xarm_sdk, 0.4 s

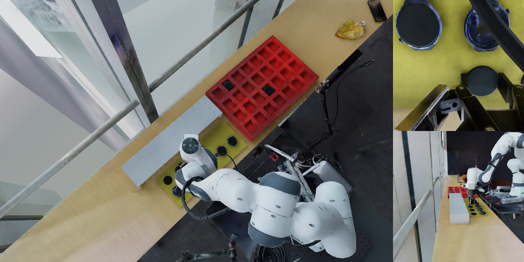R 547 199 17, 0 0 -100, 0 100 0, 43. Camera 341 362 1466, 20 -19 -96, -67 -74 1
arm.set_servo_cartesian([546.7, 199.1, 16.9, -179.9, 0.0, 180.0])
arm.set_gripper_position(419)

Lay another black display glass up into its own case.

arm.set_servo_cartesian([533.8, 198.9, 45.0, -179.9, -0.1, 180.4])
arm.set_gripper_position(29)
